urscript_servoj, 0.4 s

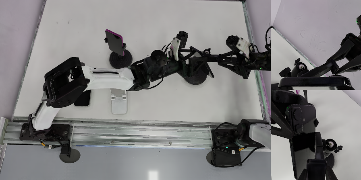R joints 0 60 55 -54 -45 -51, 237 -281 244, 36 70 -61, 90 -44 1, 25. L joints -67 126 87 38 -3 -33, 255 -192 241, 42 -91 -2, -76 -37 53, 72. Camera -143 17 886, 37 2 -93, 3 -100 -1
servoj([-0.0026, 1.0433, 0.9626, -0.9490, -0.7804, -0.8894]) # right
rq_move(188) # right
servoj([-1.1723, 2.2006, 1.5105, 0.6610, -0.0437, -0.5715]) # left
rq_move(62) # left

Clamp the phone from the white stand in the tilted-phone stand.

servoj([-0.0219, 1.0364, 0.9951, -0.9830, -0.7849, -0.9009]) # right
rq_move(217) # right
servoj([-1.2007, 2.2086, 1.5977, 0.4087, -0.2612, -0.6769]) # left
rq_move(94) # left
